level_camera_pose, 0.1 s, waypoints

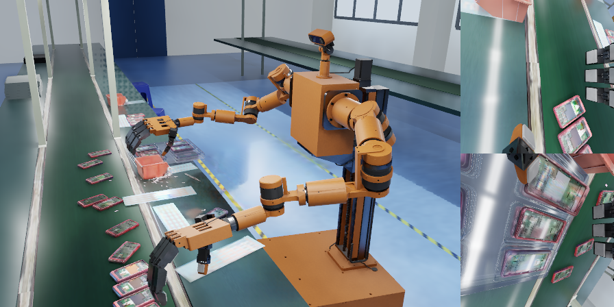R -406 802 2244, -5 98 19, 95 11 -30, 114, tips -128 -36 145, -227 -163 110, -205 -195 105, -177 -221 93. L -103 754 1049, 25 97 -6, -31 2 -95, 115, tips -129 40 142, -208 171 112, -183 201 109, -152 225 99. Base. Camera 872, 0 34 94, 100 0 0
R399701811495598519595511470114t500500500i500500500m500500500r500500500 L474689512525597494469502405115t500500500i500500500m500500500r500500500 B500500500

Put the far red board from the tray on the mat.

R398701811496598521595511470114t501501501m501501501r501501501 L474689512524597493470501405114t501500500m501499501 B500500499
